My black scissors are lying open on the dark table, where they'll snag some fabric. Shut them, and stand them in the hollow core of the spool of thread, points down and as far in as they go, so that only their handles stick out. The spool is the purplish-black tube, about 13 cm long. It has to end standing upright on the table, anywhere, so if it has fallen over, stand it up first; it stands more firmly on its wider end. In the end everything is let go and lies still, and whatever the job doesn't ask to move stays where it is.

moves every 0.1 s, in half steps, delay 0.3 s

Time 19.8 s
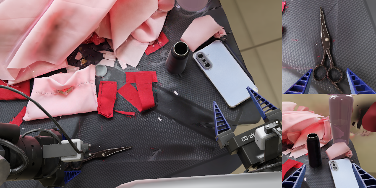C576 R547694304460511591592499540079e592641189 L463725270554584505510500400067e391621232

L501498506500508502500
L501498506502506500500
L504496503
L506496503e501494510
L506496503e501494510
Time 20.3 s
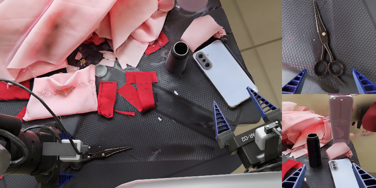C576 R547694304460511591592499540079e592641189 L461725271550587499500499400080e392620236

L506496503
L506496503
L506498503
L504500501
hold
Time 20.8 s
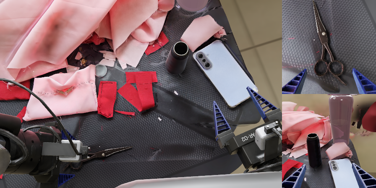C576 R547694304460511591592499540079e592641189 L461725271550587499498500400080e392619237

hold
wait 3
L500504500
L500508502500502500500
L500510502
L498512502
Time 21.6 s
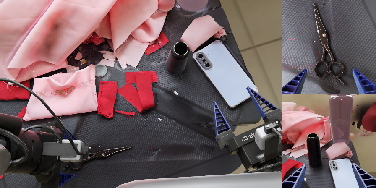C576 R547694304460511591592499540079e592641189 L461725271550586499498500400080e392619238

L498512500500504500500
L498512500e504498515
L498508500e504494515
L496502499500502502460
L496500499500500502460
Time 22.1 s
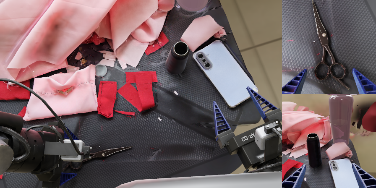C576 R547694304460511591592499540079e592641189 L462728271551586498496500400080e393620238

L496500501500500500460
L498500500500500500460
L496502501500500502460
L498500500500500500460
hold
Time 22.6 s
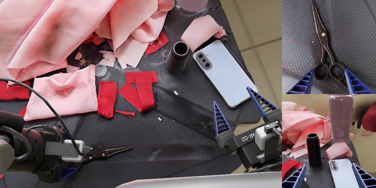C576 R547694304460511591592499540079e592641189 L462728271551586498496500400054e393620240

hold
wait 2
L500476514511512508490
L498452528520522515490
L511440538524526515490
L515444540522526515490
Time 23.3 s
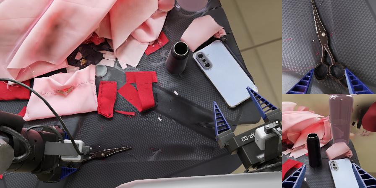C576 R547694304460511591592499540079e592641189 L461728272549587498494501400054e393619241

L519442541522528515490
L517442543524528515490
L519442539524526515490
L519442539524526515490
L526440536524528515490e512476534
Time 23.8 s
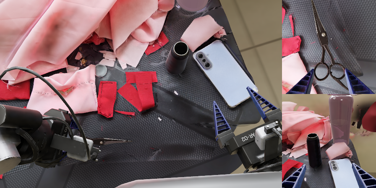C576 R547694304460511591592499540079e592641189 L462714282535593507470519407054e392612245

L528440534524526515490e515478536
L528440530524526515490
L528440530522528515490
L531440528522528517490
L531440528524526517490
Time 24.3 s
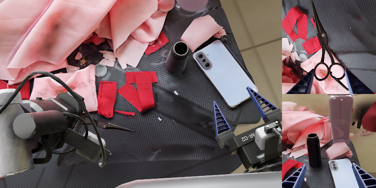C576 R547694304460511591592499540079e592641189 L466701291525595520448530420054e395607252

L533442523524528515490
L532442520524528515490
L534444519524528517490
L538446519524528517490
L540448519522526515490e543470542
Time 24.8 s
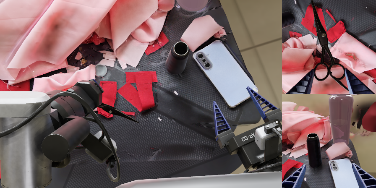C576 R547694304460511591592499540079e592641189 L473684299516592537424535446054e401603261

L540452521522526515490e545464542
L539456523524528517490
L542462522524528519490
L544466520524526517490
L546470522524526517490e558462534
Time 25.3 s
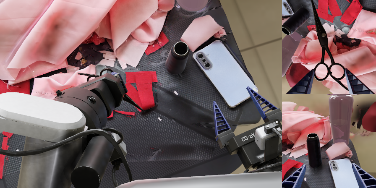C576 R547694304460511591592499540079e592641189 L481672304513585551410532470054e410598270

L546476522524526517490e562454532
L547478526526526518490
L545486524524526519490
L547488524522526519490e560470518
L547488522524526517490e564462517
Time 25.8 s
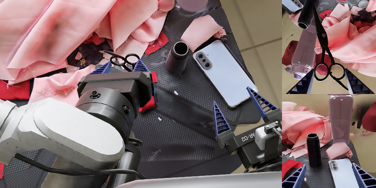C576 R547694304460511591592499540079e592641189 L493663310515574566402520499054e424592278

L546488522524526517490
L525498511513514510490
L521498509513512508460
L527498510515516512478e548470504
L525498509513516512500e552464503
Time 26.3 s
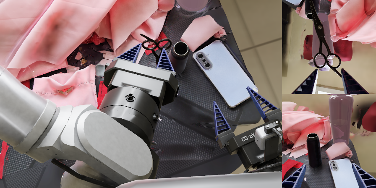C576 R547694304460511591592499540079e592641189 L506660316521561576403501526032e439586283

L515494508509510507500
L511500506507506505500
L516500504509508505500
L512500504507508507500e526486499
L510500503505508505500e525482497
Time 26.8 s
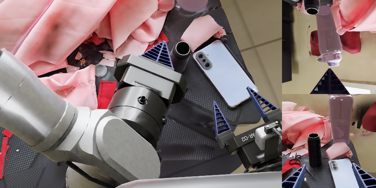C576 R547694304460511591592499540079e592641189 L511659318525555579407491536000e446582283

L509498505505506505500
L508502503505506505500
L510500501505506505500
L508500501505504505500
L506500503
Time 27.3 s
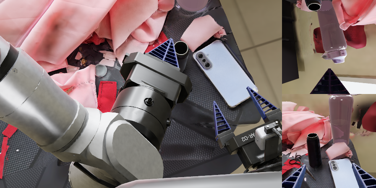C576 R547694304460511591592499540079e592641189 L514659320528551581410485541000e451581283

hold
hold
hold
hold
L476510485493506493500
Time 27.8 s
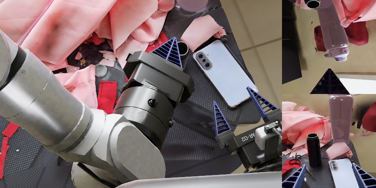C576 R547694304460511591592499540079e592641189 L515659320529549582411481543000e451581283

L452520469485510488500
L438530466483508490500
L444530464483508488500
L440530464482508485500
L442528466483508488500
R486498502495494491500 L442526466483506488500
R471496504490488483500 L440526464484508486500
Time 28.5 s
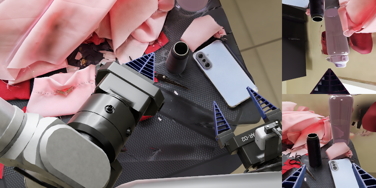C576 R547694304460511591592499540079e592641189 L504664313542554573415496552000e428585279

R465490507490486483500 L442526466483508488500
R464490509490486483493 L439528470483506488500
R462488509490486483493 L439526470484508486500
R465488507490486483500 L439528472485506488500e433510409
R465488507490486483495 L441526472485506490500e442518404
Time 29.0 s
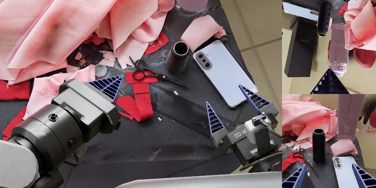C576 R542694304455523587588493547078e595640191 L490670304555557560420514559000e401589262

R462488509490486481495 L439526470483506488500
R462488509490486483500 L439524474485506488500
R456488510486484480500 L459518489493502495500
R450488512485480476500 L478510497
R444486515485478474493 L492504501
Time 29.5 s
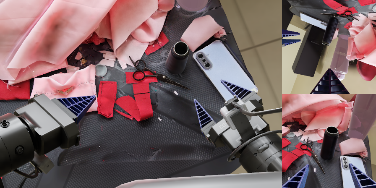C576 R535693306451539578580485557069e600640197 L478675296566557548428531562000e386591241

R448494515485480474493
R445498519485478474491
R445506521483478474494
R448514525483480474490
R450522526483480474492
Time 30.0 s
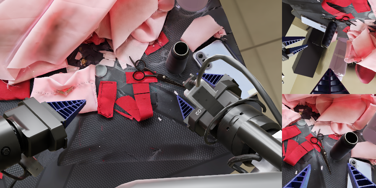C576 R522693308452563560563478574061e601644221 L473677295568557546429535562000e384592235

R452530528484480472489
R454536530484480472492
R454538530483480474489
R456538530484480472492
R460540531484482472489
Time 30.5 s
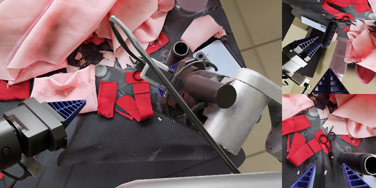C576 R510699314461583540542478588045e587646250 L473677294568557546429535562000e384592235

R468538528485484476492
R481528522488490482500
R492526517492492487487
R496528514493492489488
R498526512495496491493
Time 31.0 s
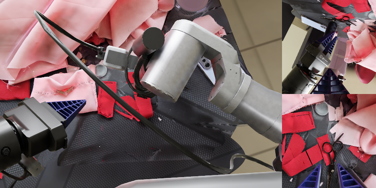C576 R500709321475594523523483596029e567640268 L473677294568557546429535562000e384592235

R499518510495496493500
R499514508495496495500e481476520
R497512508497498496500e485476520
R503510510499498494500
R499508506
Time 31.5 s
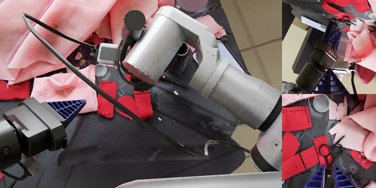C576 R499715324483597516516487598017e557636272 L473677295568557546429535562000e384592235

R497508504498496498500
R497508504
R496506503498498498500
R496504501e489486509
R496500499e497488508
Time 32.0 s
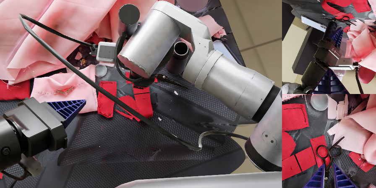C576 R499718326486598513514489598017e553633275 L473677295568557546429535562000e384592235

R504498503
hold
hold
hold
hold
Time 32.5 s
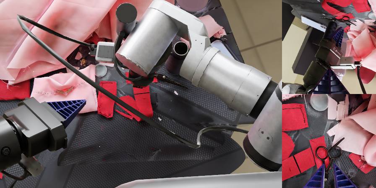C576 R499718326487598512513489599017e551631276 L473677295568557546429535562000e384592235

R498506500
R498510500
R500512500
R502512500
R502510500
R502510502
R502512502e493490507
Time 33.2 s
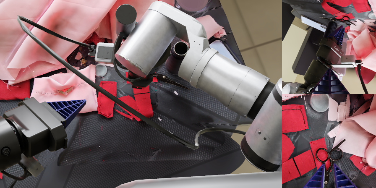C576 R498720326487598512513489599017e551631276 L473677295568557546429535562000e384592235

R502512502e495488507
R505508505
R504508503
R500510502
R500512502
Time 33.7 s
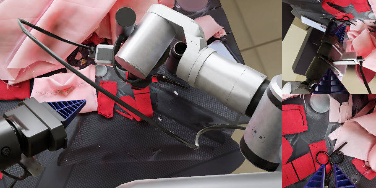C576 R498723326487598512512490599017e549630277 L473677295568557546429535562000e384592235

R500508502
R500508502
R500510502
R500510502e487490504
R500510502e487488504
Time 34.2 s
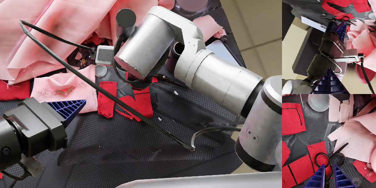C576 R498725327487598512513489599017e547630276 L473677295568557546429535562000e384592235

R505508507
R502510502
R500508502
R502506502
R500500500
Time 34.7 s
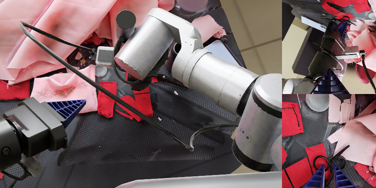C576 R498728327487598512513489599017e545629276 L473677295568557546429535562000e384592235

hold
hold
R504502501
R504502503
R506500503
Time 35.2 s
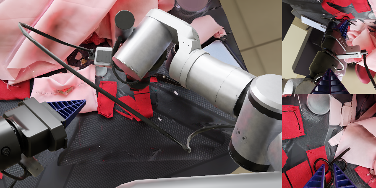C576 R497728327487598512513490599017e544629276 L473677295568557546429535562000e384592235

R508498501
R508500501
R504502501
R502502500
R502504502
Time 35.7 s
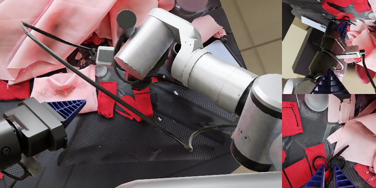C576 R498728327487598512513489599017e545629276 L473677295568557546429535562000e384592235

R500506502
R500500500
hold
hold
hold
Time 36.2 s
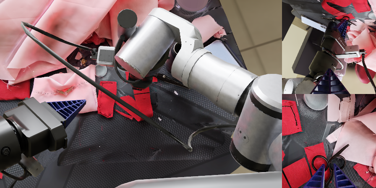C576 R498728327487598512513489599017e544629276 L473677295568557546429535562000e384592235

hold
R498500500
R498498500
R498498500500500500494
R496498499500500500494
R496500501
R496502501
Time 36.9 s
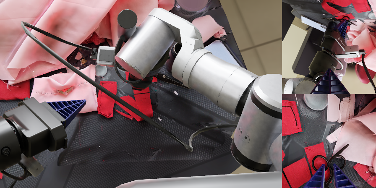C576 R498728327487598512513489599015e544629276 L473677295568557546429535562000e384592235

R496502501
R498502502
R500500500
hold
hold
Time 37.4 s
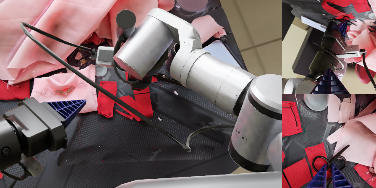C576 R498728327488598512513489599011e544629276 L473677295568557546429535562000e384592235

hold
R500500500500500500489
R500500500500500500489
R500500500500500500492
R500500500500500500492
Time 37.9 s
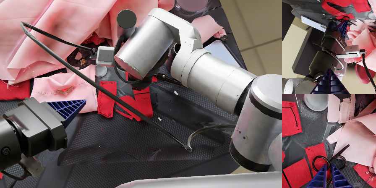C576 R498728327487598512513489599010e544629276 L473677295568557546429535562000e384592235

R500500500500500500492
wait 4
R500492500
R498484498
R496470497
R494462497
R494474499
R494488503
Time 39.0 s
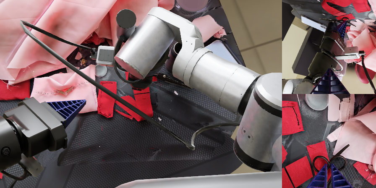C576 R498726327487598512513490599009e546629277 L473677295568557546429535562000e384592235

R496496503
R497496504
R496496503
R496496503
R498496502
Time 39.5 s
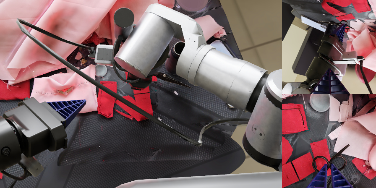C576 R498723326487599512513490599009e549628278 L473677295568557546429535562000e384592235

hold
hold
hold
hold
R500460500503502504492
